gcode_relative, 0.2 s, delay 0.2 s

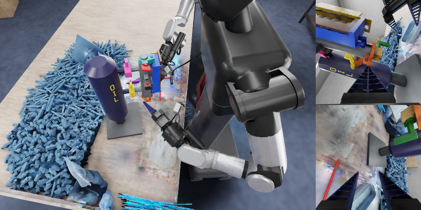R 290 -150 108, 43 67 -61, 72 16 68, 56. L 313 32 212, 58 -80 15, -11 -25 -96, 0. Camera 278 469 887, -3 -53 -85, -100 5 0

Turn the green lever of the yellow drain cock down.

T1 G91 G1 X10.6 Y11.3 Z12.7 A3.3 B-5.8 C5.2 S56.0
